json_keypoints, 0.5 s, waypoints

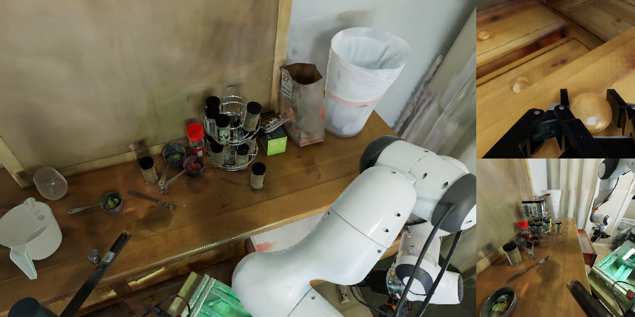R 314 -123 -196, -3 72 -69, -58 55 60, 43. Camera -186 25 898, 56 28 -78, 46 -89 2
{"arm": {"points": [316.7, -209.8, -112.4, 332.0, -140.6, -214.3, 295.4, -106.0, -176.8]}}

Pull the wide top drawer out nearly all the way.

{"arm": {"points": [291.3, -243.6, -112.3, 297.6, -164.9, -204.6, 275.8, -144.7, -181.1]}}
